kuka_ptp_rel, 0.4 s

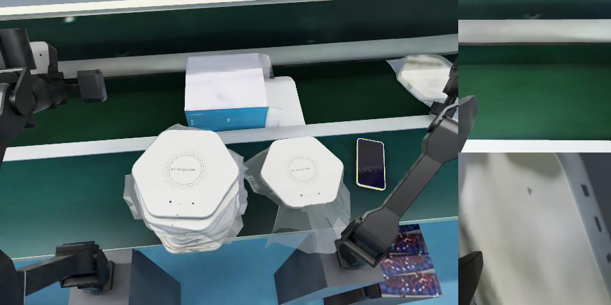R joints -46 150 128 -28 -9 79, 470 -757 34, 55 -35 -76, -64 40 -65, 86. L joints 0 70 73 -43 0 0, 355 308 288, 77 1 -64, 1 -100 -1, 86. Camera -124 2 764, 50 -4 -86, -9 -100 0

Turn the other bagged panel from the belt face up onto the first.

R: PTP_REL {A1 -0.04, A2 -5.16, A3 -10.03, A4 9.59, A5 -0.41, A6 0.77}
R: GRIP(85.9)
